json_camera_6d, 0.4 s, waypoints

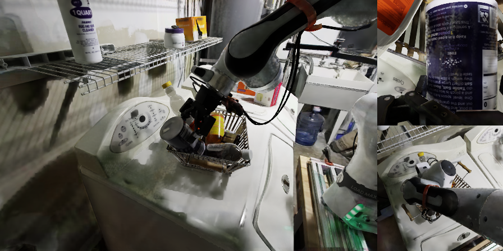R -18 30 567, -55 80 22, 41 49 -77, 85. Camera 456, 5 -85 -52
{"arm": {"position": [-0.018, 0.030, 0.567], "rotation": [0.727, 0.341, 0.596, 0.406, 0.488, -0.773], "gripper": 0.085}}

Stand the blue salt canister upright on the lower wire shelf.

{"arm": {"position": [-0.027, 0.040, 0.571], "rotation": [0.735, 0.339, 0.588, 0.396, 0.489, -0.777], "gripper": 0.085}}
